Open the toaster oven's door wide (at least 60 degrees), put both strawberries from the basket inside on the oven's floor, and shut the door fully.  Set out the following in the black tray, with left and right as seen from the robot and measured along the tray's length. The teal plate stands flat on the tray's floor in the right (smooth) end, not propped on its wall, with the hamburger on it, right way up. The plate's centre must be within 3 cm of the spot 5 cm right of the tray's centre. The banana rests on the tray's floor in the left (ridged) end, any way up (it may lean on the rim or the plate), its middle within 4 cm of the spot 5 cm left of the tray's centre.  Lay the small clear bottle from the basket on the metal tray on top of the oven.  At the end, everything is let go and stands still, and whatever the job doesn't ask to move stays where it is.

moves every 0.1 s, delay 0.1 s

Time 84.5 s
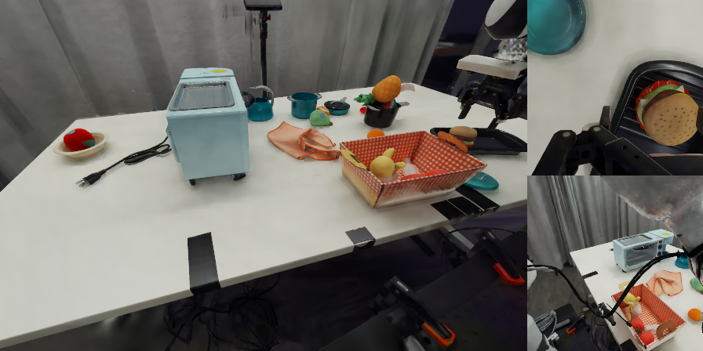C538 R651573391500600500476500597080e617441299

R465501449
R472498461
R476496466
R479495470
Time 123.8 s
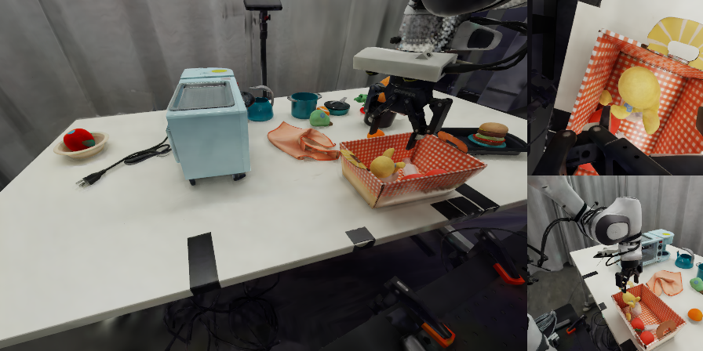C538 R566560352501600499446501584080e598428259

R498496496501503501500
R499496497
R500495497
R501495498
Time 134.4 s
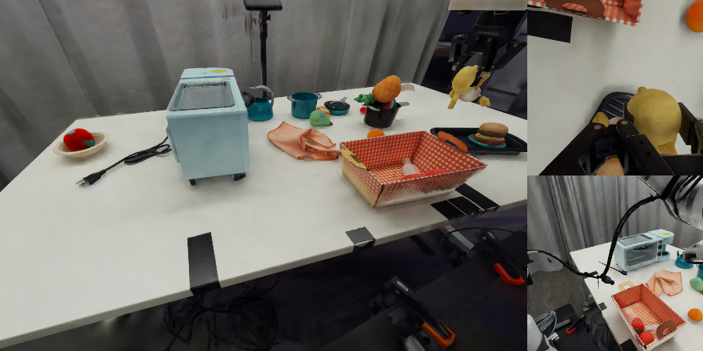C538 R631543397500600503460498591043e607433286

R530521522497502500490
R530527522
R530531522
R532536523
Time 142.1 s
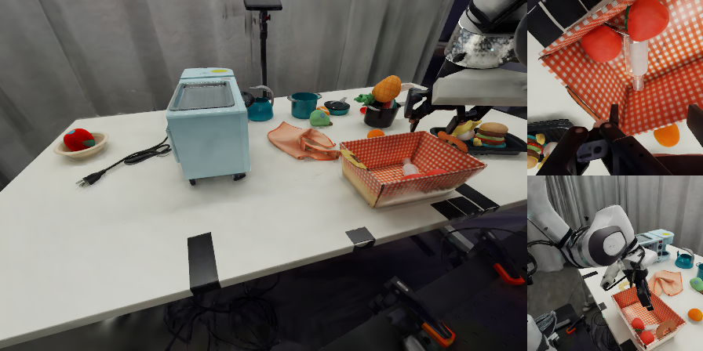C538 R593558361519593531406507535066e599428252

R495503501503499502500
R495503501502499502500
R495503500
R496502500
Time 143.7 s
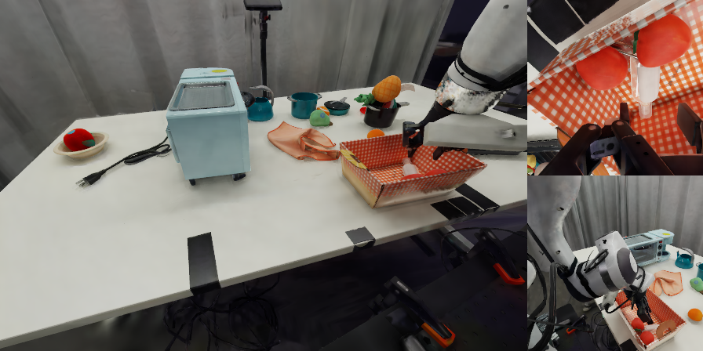C538 R596577361518592534406506533050e602430274

R500525518
R502522517
R503516514
R506514513
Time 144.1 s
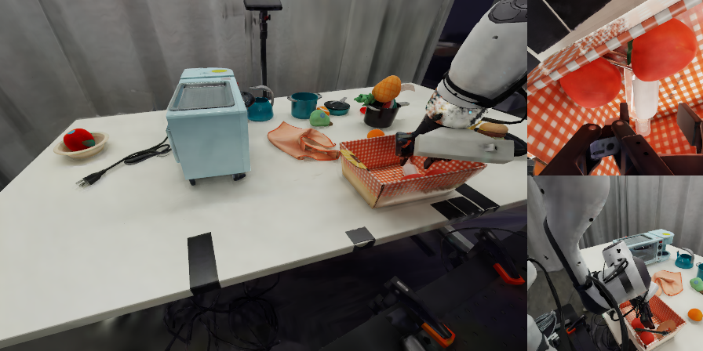C538 R595584364515593533406504533050e606433285

R507512512
R508511512
R508510511
R508510511
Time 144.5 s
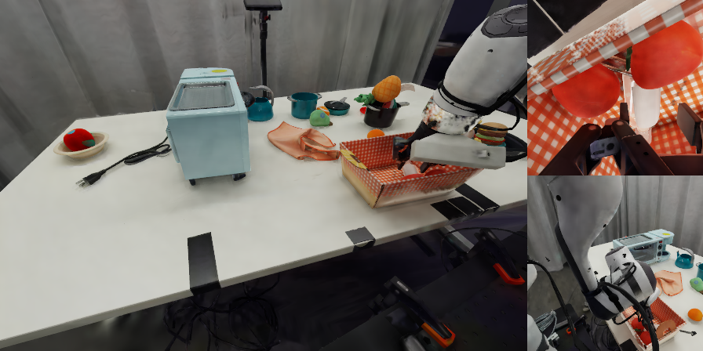C538 R596588365515593533406503533050e608435290

R508510511
R508508511
R507506510
R507503509
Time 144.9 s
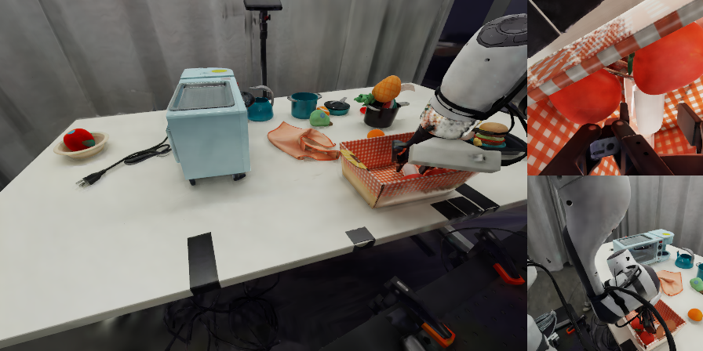C538 R596590366515593533406503533050e609437293

R507501508
R507500507501501497500
R507499507501501497500
R505499506
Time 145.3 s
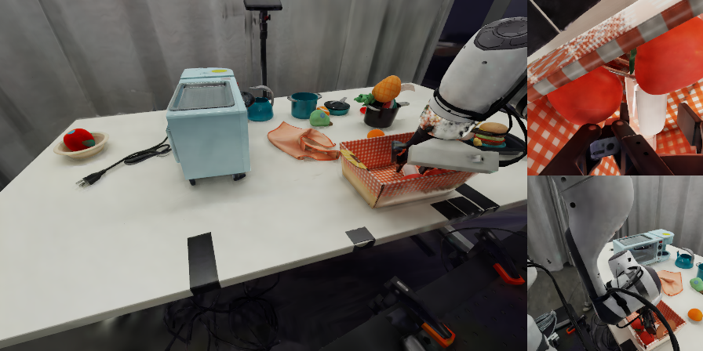C538 R598590367516593533406504534050e610437294

R502500504
hold
hold
R498500500
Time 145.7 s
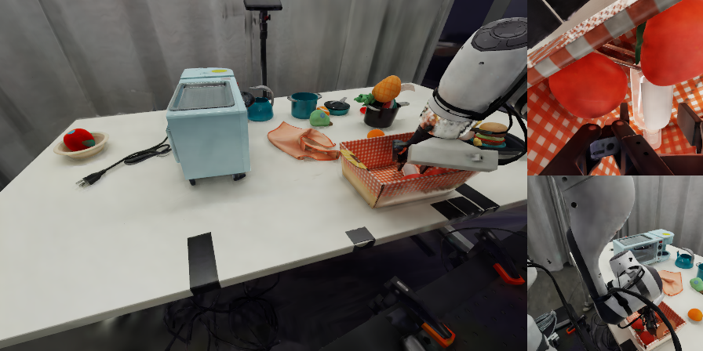C538 R599590368517593533406505534050e610437294

R498500499
hold
hold
hold
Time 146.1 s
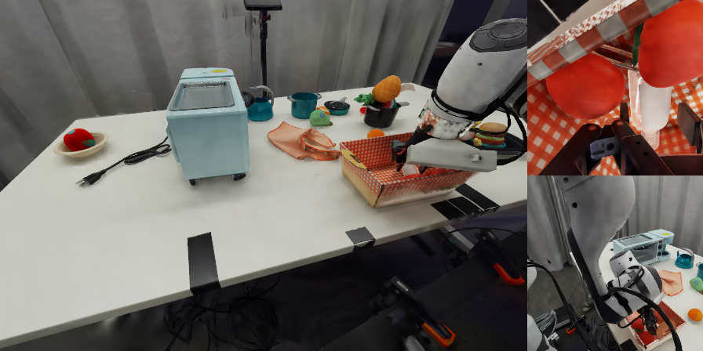C538 R598590368517593533406505534050e610437294

hold
hold
R500499500500500500460
R500499500500500500460
R500499500500500500460
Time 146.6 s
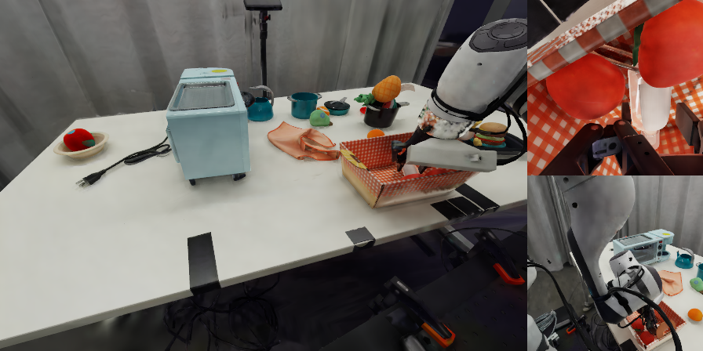C538 R598590368517593533406505534037e610437294

R500499500500500500464
R500499499500500500467
R500500499500500500467
R500500499500500500467
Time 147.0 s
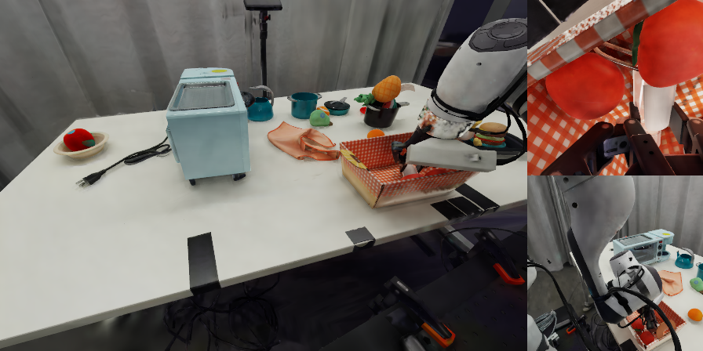C538 R598590368517593533406505534033e609437293

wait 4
R492478499
R485456498
R480434497
R480418495503497499490
R484410492503497498490e459474389
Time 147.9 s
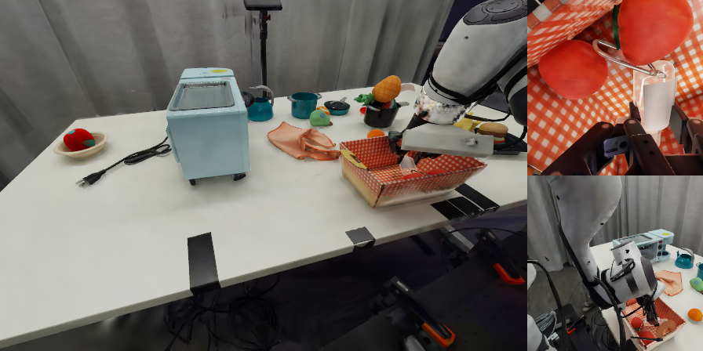C538 R593580370516594530407504537033e604433283

R491430489503497498490e469482409
R493428488503497498490e480489407
R498448488502498497490
R502467490501498497490
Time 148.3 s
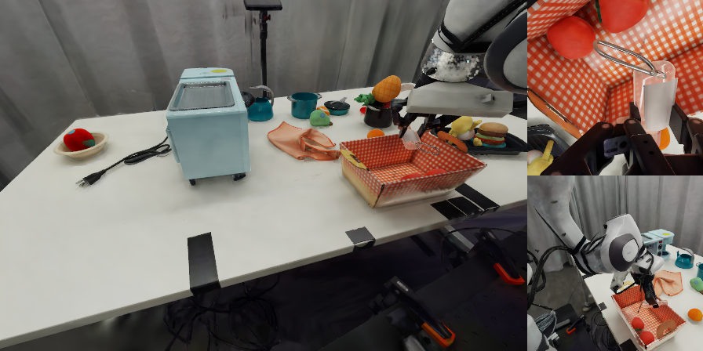C538 R588560369516593533407503536033e597428264

R504485491
R506497494
R506500497
R505500499
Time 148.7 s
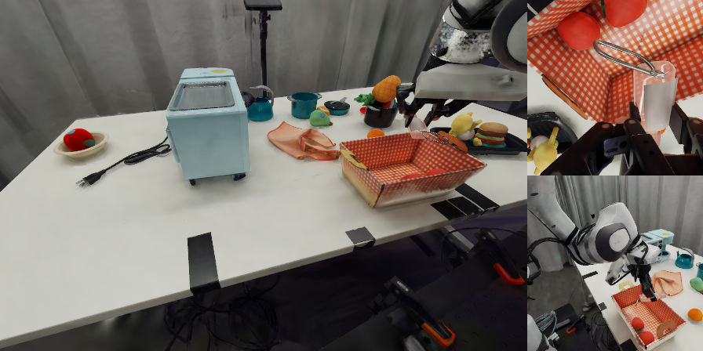C538 R589557367517593534406504535033e596428255

R503499500
hold
hold
hold
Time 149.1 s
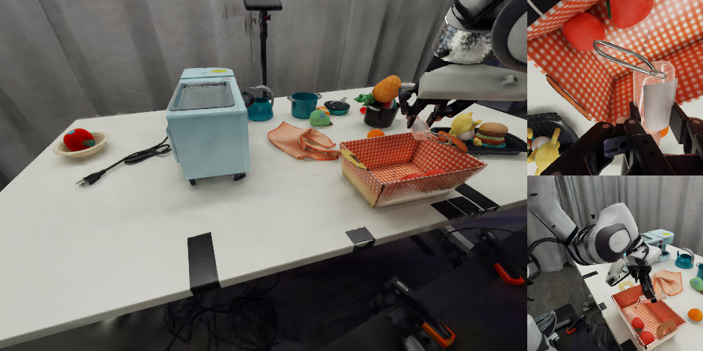C538 R590557367517593533406505534033e596428255

hold
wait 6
R485497503500499500490
R471493506
R458490509500498500490
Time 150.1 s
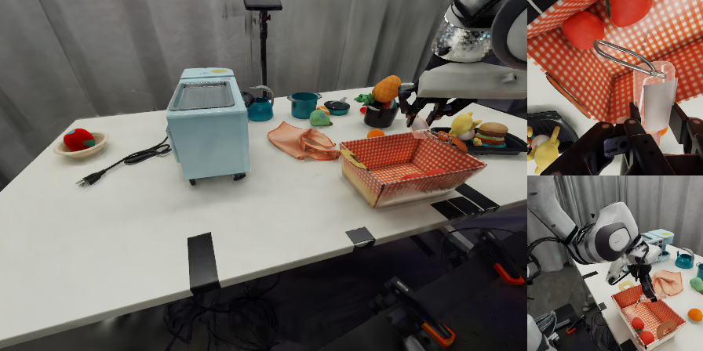C538 R587556367517593533406505533033e596428255

R462491508
R461492509500499501490
R460494510
R456494511500500501490
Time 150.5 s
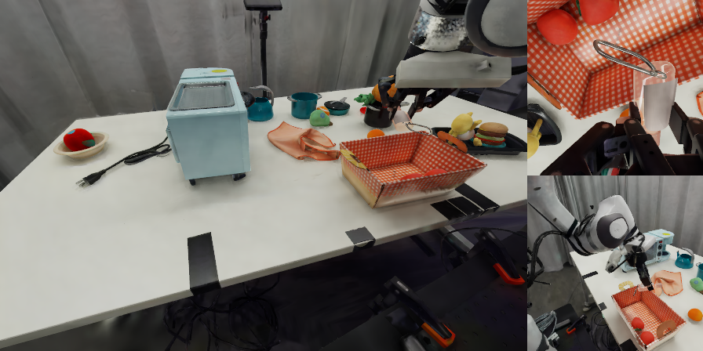C538 R576551369516592535405506530033e595428255

R462497510
R460497511499500501490
R459497512
R454496513499500502490
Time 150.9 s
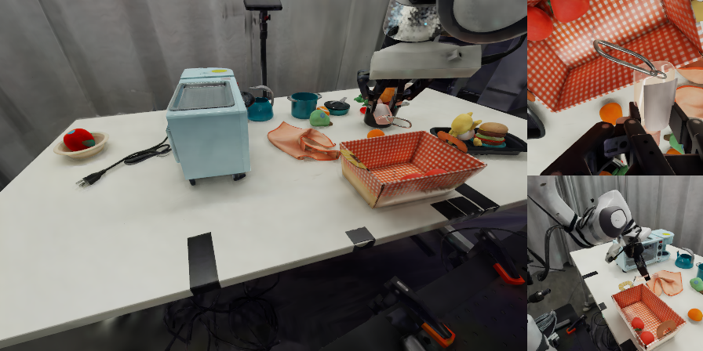C538 R564548371516592535404506528033e594428256

R460498512
R459498512499500502490
R458497512499500501490
R454496514
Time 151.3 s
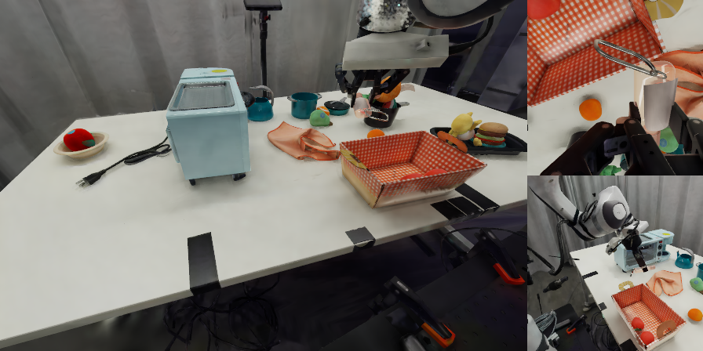C538 R553545374515592536404505526033e593428260

R461498512499500501490
R460497514
R459497515499499501490
R455496517
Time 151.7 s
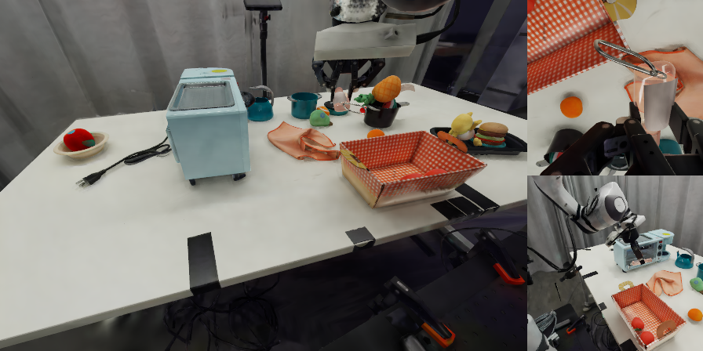C538 R541542376514593535403505525033e591429265

R462498515
R461498516500500500490
R459498517500499500490
R454496519
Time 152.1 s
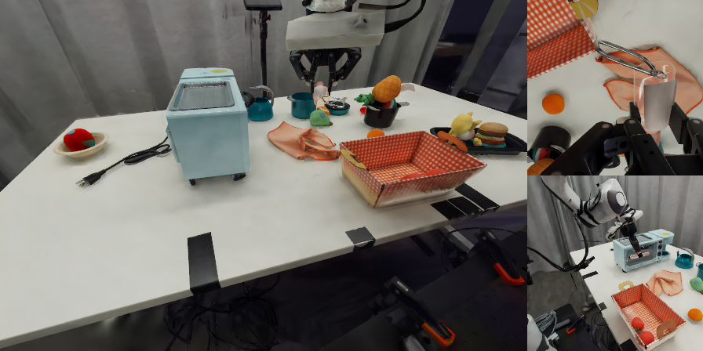C538 R529539378513593535403505522033e590430271

R461498517
R460498518500500500490
R458498519501499500490
R454496520
